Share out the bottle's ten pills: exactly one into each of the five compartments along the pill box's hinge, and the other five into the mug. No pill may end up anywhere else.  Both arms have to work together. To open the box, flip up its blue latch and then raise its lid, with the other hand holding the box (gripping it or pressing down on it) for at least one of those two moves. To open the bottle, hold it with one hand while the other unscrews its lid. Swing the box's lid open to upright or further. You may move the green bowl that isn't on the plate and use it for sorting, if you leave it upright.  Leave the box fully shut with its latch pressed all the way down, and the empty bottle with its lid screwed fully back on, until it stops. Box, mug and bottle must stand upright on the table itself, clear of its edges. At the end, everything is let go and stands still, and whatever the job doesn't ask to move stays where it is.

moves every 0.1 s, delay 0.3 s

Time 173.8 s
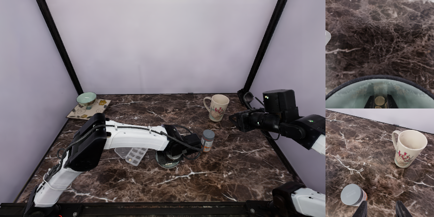C540 R567610365468556576593502538037 L500659351490588546598501520017

L499501498
L499501498
L499501498
L499501498
L499501498
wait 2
L500501499500501500491
L500501499500501500491
L500501499500501500495
L500500500
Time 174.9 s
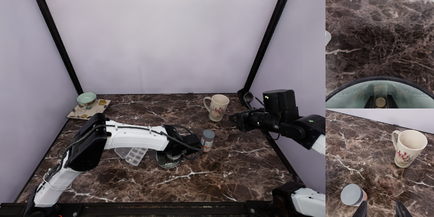C540 R567610365468556576593502538037 L500659351489588546598501520015

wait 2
L500491501
L500482502
L500466500499503500500
L502450499499506500500
L505444495498513499500
L507441491498519498500
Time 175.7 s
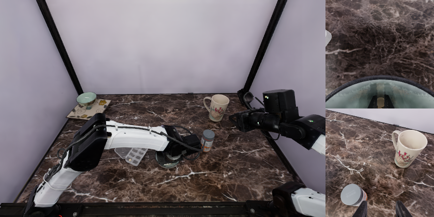C540 R567610365468556576593502538037 L499659350489588546598503519010

L506445488498522498500
L507446488498522497500
L506456490499516496500
L505468491500511497500
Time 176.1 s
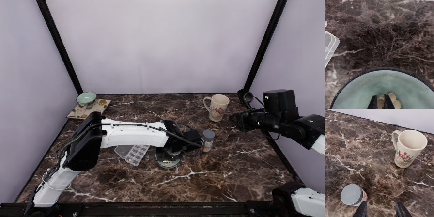C540 R567610365468556576593502538037 L499653349489589543599508509010

L504475493500506497500
L504476494501504496500
L505476495501503495500
L506476496502503495500
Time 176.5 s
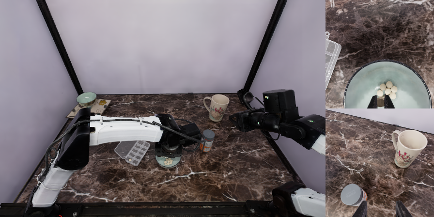C540 R567610365468556576593502538037 L500646348494590542600508496010

L505477496502502495500
L504480498501501495500
L503487500501500497500
L502495502
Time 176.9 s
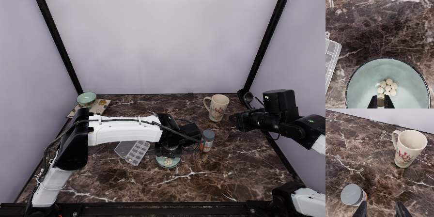C540 R567610365468556576593502538037 L500644347496591542599508493010

L502501502
L502502502
L502503502
L501504502
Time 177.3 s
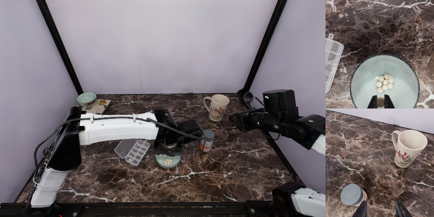C540 R567610365468556576593502538037 L500640346499590543600505492010

L501505501
L500506501
L500506501
L499507501
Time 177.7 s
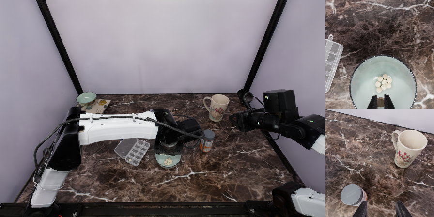C540 R567610365468556576593502538037 L501639346499590543600504492010

L499507501
L499506501
L499503501
hold
hold
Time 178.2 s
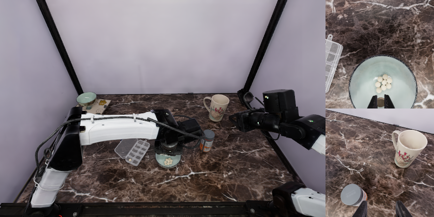C540 R567610365468556576593502538037 L501640346499590543600505492010

hold
L494491502500508499500
L488482503499515499500
L482481503498523500500
L482473505497527498500
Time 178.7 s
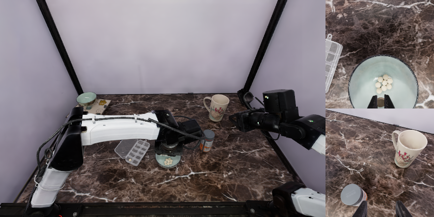C540 R567610365468556576593502538037 L501640346498590543600506492010

L486471506497530497500
L488477504496532498500
L488486502496533499500
L486490500495533500500
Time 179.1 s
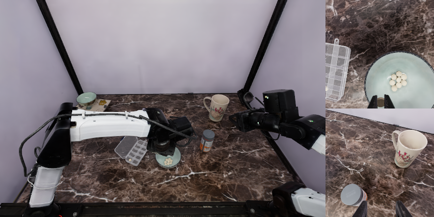C540 R567610365468556576593502538037 L494639347500592540596510475010

L486490500496534500500
L487488500496534499500
L487490500496534499500
L486492499496534499500
